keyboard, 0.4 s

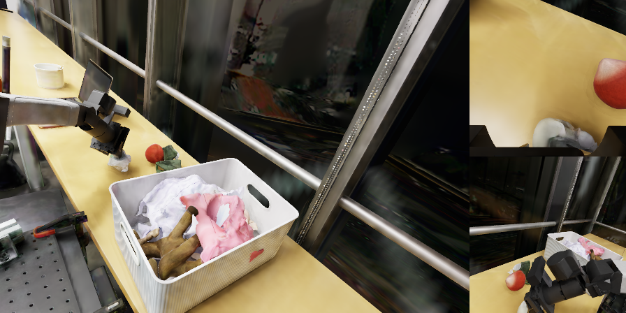R -318 516 754, 16 71 69, 98 0 -22, 45. Camera 560, 11 49 87, 97 -22 0

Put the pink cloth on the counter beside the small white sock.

> a2 r57 i5 e2 j1 x1
